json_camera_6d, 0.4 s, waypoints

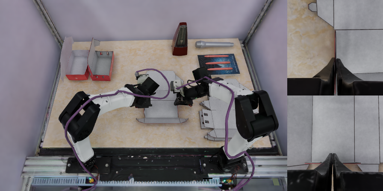R 161 37 999, -77 30 56, 0 -88 48, 0. L 3 43 1023, 9 -2 100, 100 -4 -9, 2. Camera 969, -4 -49 -87
{"right": {"position": [0.161, 0.037, 0.999], "rotation": [-0.636, -0.370, -0.677, 0.003, -0.879, 0.477], "gripper": 0.000}, "left": {"position": [0.003, 0.043, 1.023], "rotation": [-0.037, -0.999, -0.018, 0.996, -0.035, -0.088], "gripper": 0.002}}

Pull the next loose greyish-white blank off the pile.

{"right": {"position": [0.167, 0.039, 1.000], "rotation": [-0.648, -0.368, -0.667, 0.002, -0.876, 0.481], "gripper": 0.000}, "left": {"position": [0.003, 0.042, 1.023], "rotation": [-0.030, -0.999, -0.011, 0.997, -0.029, -0.077], "gripper": 0.000}}
